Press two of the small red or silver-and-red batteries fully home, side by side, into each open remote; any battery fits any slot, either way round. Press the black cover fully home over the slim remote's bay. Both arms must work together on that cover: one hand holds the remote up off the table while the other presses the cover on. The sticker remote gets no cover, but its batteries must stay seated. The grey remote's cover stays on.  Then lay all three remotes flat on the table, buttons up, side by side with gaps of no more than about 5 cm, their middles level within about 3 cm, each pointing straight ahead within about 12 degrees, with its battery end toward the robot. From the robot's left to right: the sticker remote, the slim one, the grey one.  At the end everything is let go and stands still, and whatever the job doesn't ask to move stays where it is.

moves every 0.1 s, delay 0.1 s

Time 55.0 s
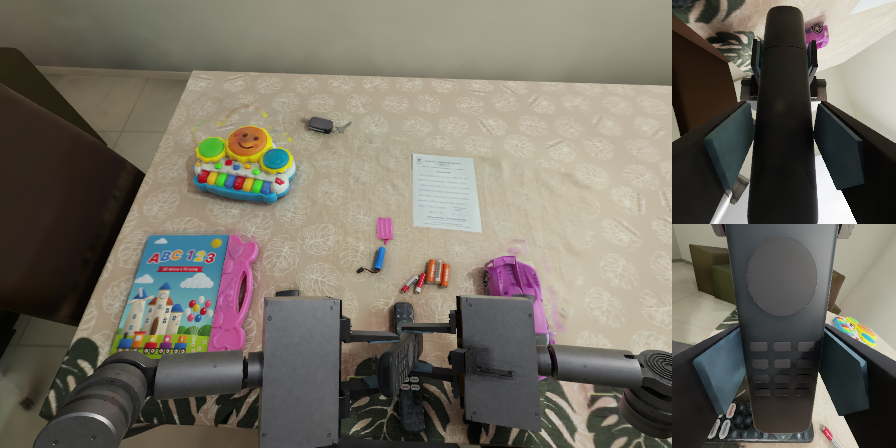C561 R524617265405529513501464593047e635576214 L517604260596528510501465594046e432601195

R500500500500500500460
R500500500500500500460
hold
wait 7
L500500500500500500520
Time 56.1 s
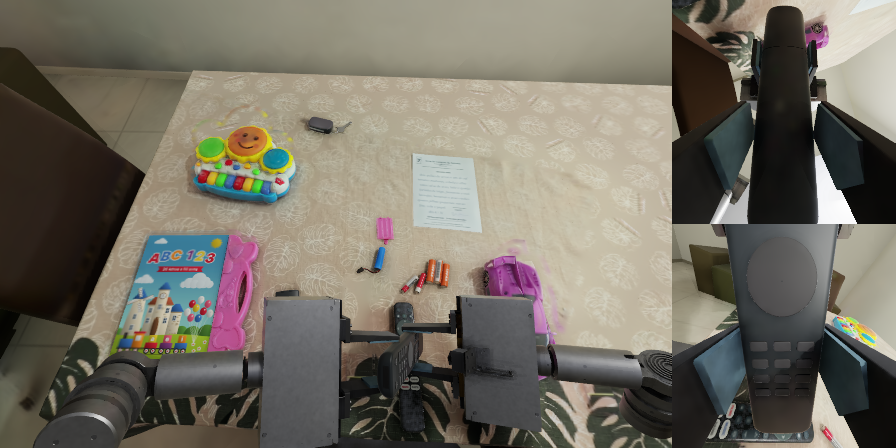C561 R524617265405529513501464593047e635576214 L517604260596528510501465594046e432601195

L500500500500500500520
L500499500500500500515
hold
hold
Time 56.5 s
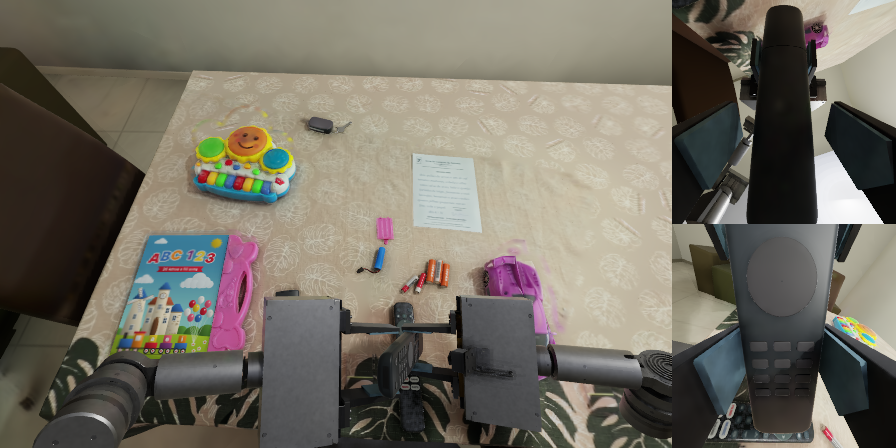C561 R524618265405529513501464593047e635576214 L517604260596528510501465594065e431601195

hold
L489497499
L478494498
R503503499496506498490 L469498500504502506500e466499509
R506506498491512495490 L465502501508505512500e460494516
R511510496485519492490 L469511505515510520500
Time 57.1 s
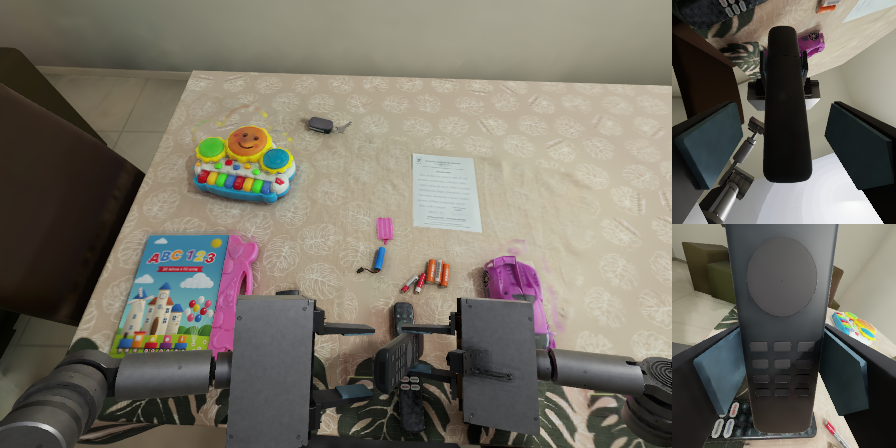C561 R524619265407533517506468595047e637575214 L507603259594533509505462592065e423601197

R514514496481525490490 L475518509520512525500
R514513495482525490490 L478520510522513527500
R513511495483523490490 L479522510522514528500
R510509495486518492490 L480521510522514529500
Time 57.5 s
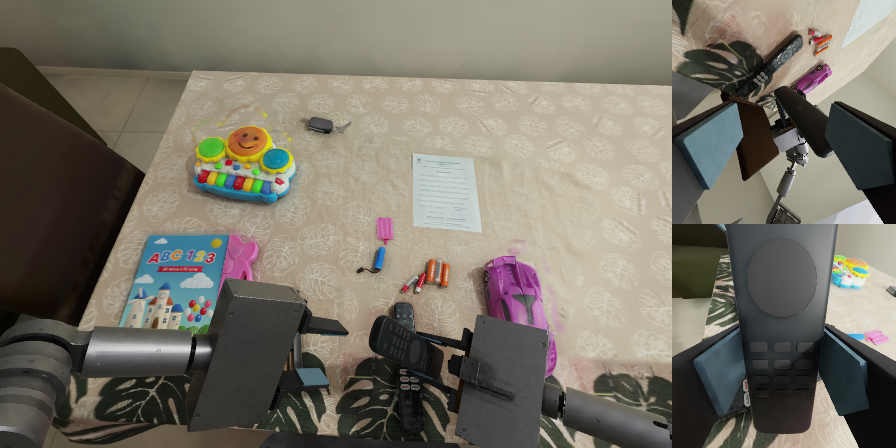C561 R530625264423553537538491592047e642570215 L497611262578562507538445574065e414594208

R507506496489514494490 L480521510521514529500
R508508496487517494490 L480520510521514528500
R509509496486519492490 L480521510522514528500
R509509495485519491490e479504506 L480521510522514528500
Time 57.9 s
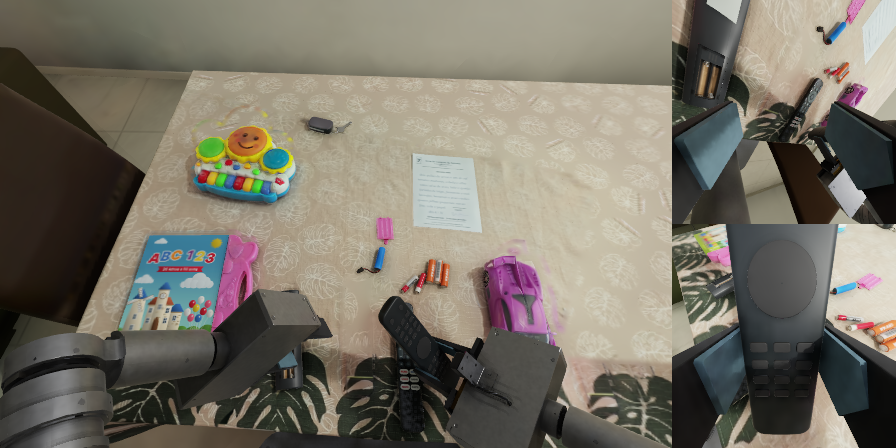C561 R535630262442569543562504578047e638565220 L488620267547586519574449544065e413588215

R509509496485520492490e477510502 L480521510521514528500e513505497
R506509493487517494490 L482520509519513527500e516511490
R505507496489514494490 L485518506518512524500
R507508497487518493490e476509501 L487515505515511520500
